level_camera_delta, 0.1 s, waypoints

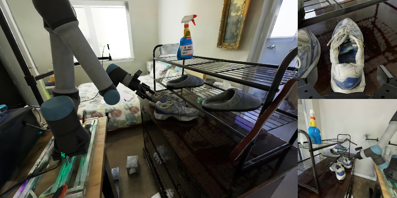R 4 297 663, 80 59 -12, -17 2 -99, 85. Camera 439, -3 43 90, 100 6 0

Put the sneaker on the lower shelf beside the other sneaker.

R479477503500501500501
